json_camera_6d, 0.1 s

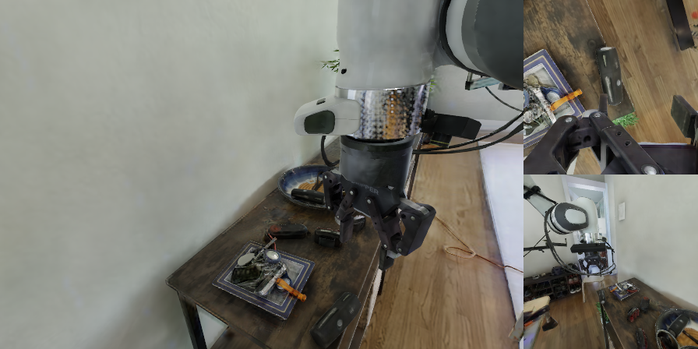R 142 102 353, 10 90 43, 50 33 -80, 63. Camera 430, -7 -90 -43
{"arm": {"position": [0.142, 0.102, 0.353], "rotation": [0.859, -0.295, 0.419, 0.503, 0.329, -0.800], "gripper": 0.063}}

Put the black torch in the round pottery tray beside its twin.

{"arm": {"position": [0.118, 0.155, 0.393], "rotation": [0.754, -0.332, 0.567, 0.653, 0.286, -0.701], "gripper": 0.062}}
